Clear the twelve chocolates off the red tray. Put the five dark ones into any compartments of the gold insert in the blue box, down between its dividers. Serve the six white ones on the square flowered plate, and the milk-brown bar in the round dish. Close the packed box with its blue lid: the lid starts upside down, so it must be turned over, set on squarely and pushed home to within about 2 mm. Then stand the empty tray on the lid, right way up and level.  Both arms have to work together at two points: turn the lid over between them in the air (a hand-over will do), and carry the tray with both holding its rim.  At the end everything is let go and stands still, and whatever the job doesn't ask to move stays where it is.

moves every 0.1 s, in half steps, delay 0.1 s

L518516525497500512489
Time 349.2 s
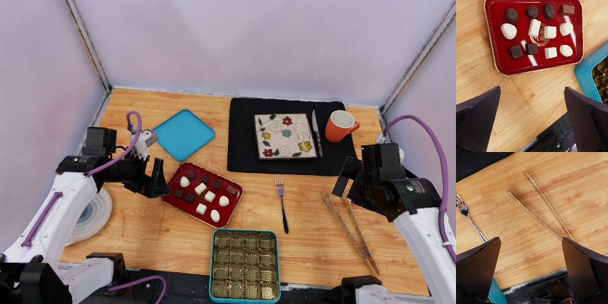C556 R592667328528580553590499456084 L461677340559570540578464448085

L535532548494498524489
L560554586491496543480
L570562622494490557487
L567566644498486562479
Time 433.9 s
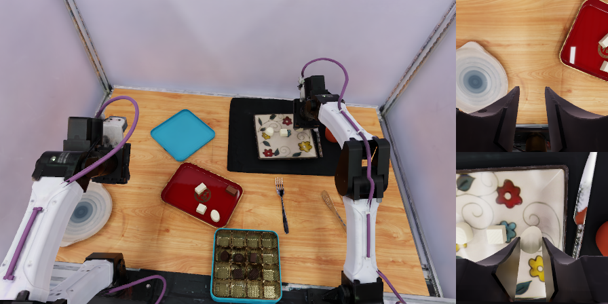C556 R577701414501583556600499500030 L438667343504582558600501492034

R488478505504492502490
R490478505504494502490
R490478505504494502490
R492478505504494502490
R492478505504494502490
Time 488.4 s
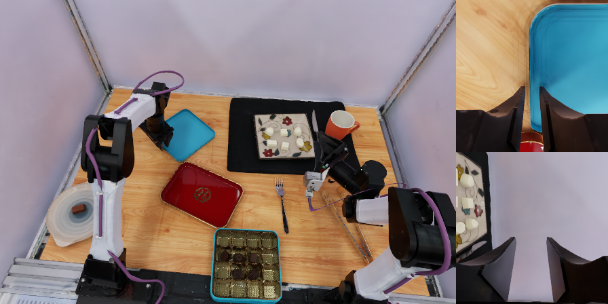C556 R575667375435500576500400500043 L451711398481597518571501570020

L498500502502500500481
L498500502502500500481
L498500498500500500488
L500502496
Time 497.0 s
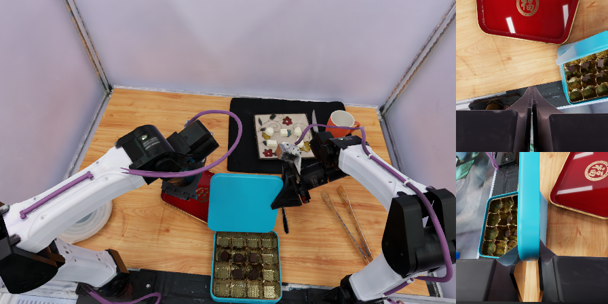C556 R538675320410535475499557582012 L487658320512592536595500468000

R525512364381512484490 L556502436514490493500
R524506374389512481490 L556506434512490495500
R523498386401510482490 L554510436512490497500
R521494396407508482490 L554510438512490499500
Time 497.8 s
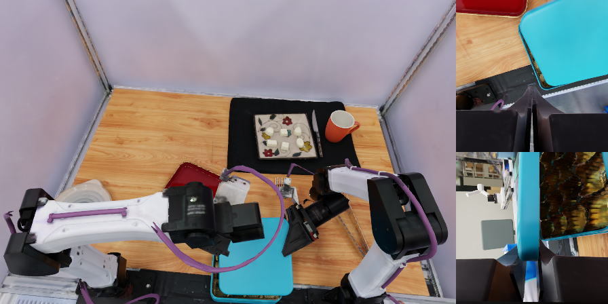C556 R544684295414527457516595528012 L505663295515591539592501461000

R505470460456506495490 L529488482512488493500
R504468466462506496490 L516488501510490493500
R504466468464506498490 L505484514510488493500
R502466468466506498490 L503482518510490493500
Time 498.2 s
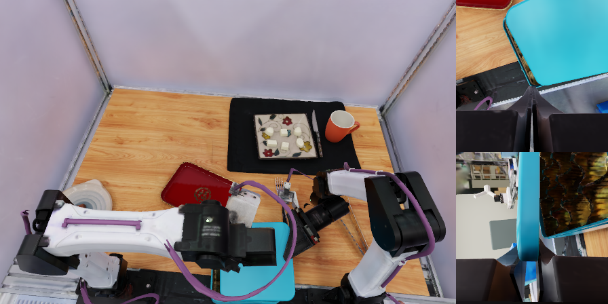C556 R544684294414526457517596524012 L508664290515590540593501462000

R502466470466504498490 L503482518510492493500
R502466470466504498490 L503482518510494493500
R502466474468504498490 L503484514508496495500
R501468480474504500490 L501488510506496498500
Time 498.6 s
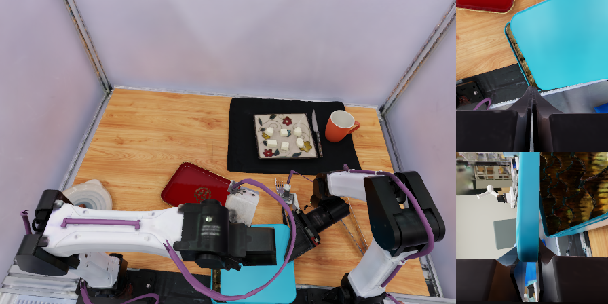C556 R545684292414524455518597518012 L509662292516589543594500465000

R499472486480504499490 L500492506
R497476492486504501490 L498498504
R498482498492504503490
R498488500496504502490
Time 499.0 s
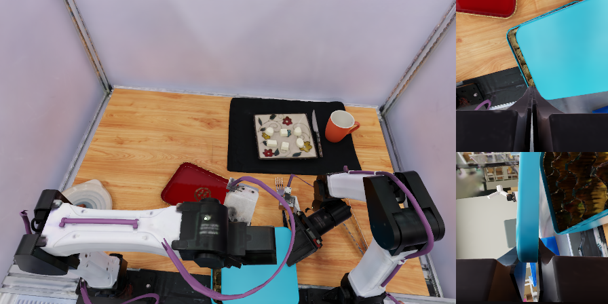C556 R545681290414521454519598509012 L509661293516588545594500466000

R498494502
hold
hold
hold
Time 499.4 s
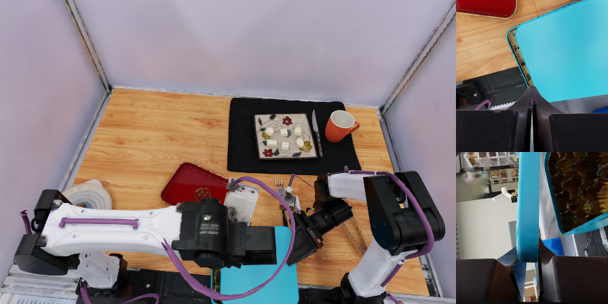C556 R545680290413520455518598507012 L509661293516588545594500466000

hold
R484500503502492502490
R468496508502484504490
R458496505502486504490
R452496503502490502490
R456500501
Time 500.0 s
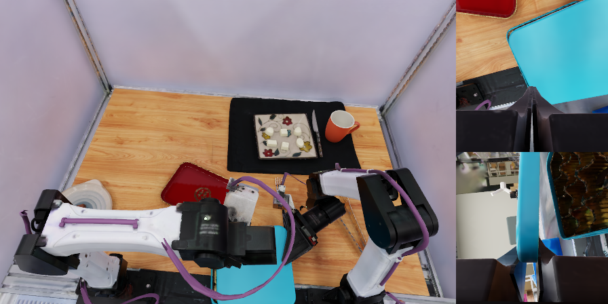C556 R541679290416518450516598509012 L509661293516588545594500466000

R456504505
R460510509
R465514510
R473522510
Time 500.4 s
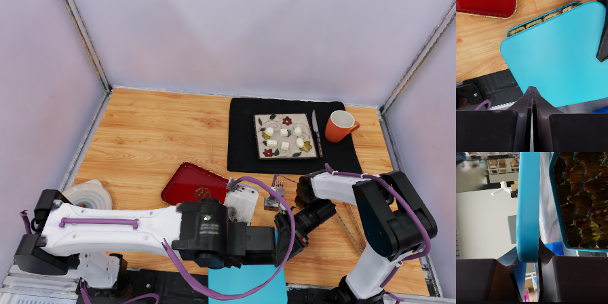C556 R536680289416519449517598509012 L509661293516588545594500466000

R477528510
R485530511
R489532511
R491530511
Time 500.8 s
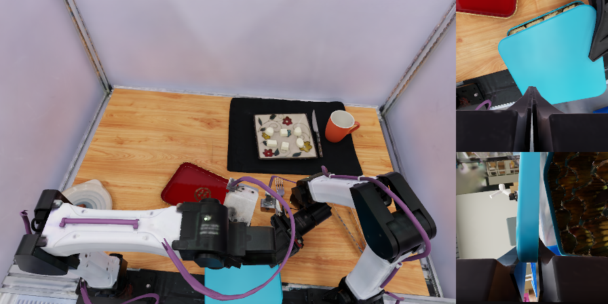C556 R534683290416520450518598510012 L508661293516588545594500466000

R493528509
R493520509
R492512507
R494508506
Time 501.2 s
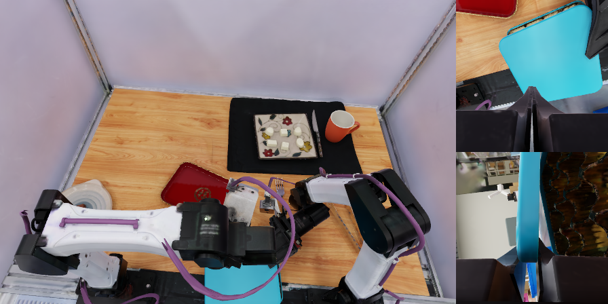C556 R534686290416520450518598509012 L508661293516588545594500466000

R494508506
R494506506
R494506504
R494504504
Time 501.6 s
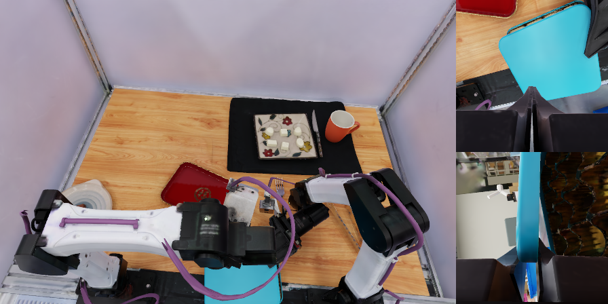C556 R534687290416520450517598510012 L508661292516588544594500466000

R496502502
hold
hold
hold
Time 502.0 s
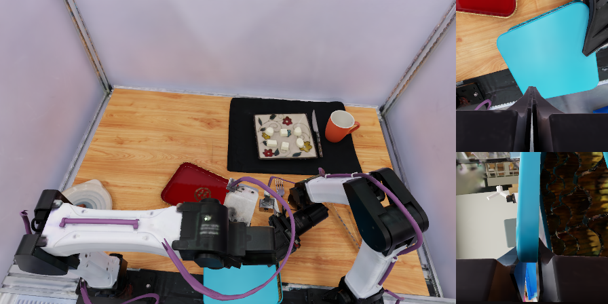C556 R534687291415520451517598510012 L508661292516588544594500466000

hold
hold
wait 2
R504504506498500502490
R509510513498498504490
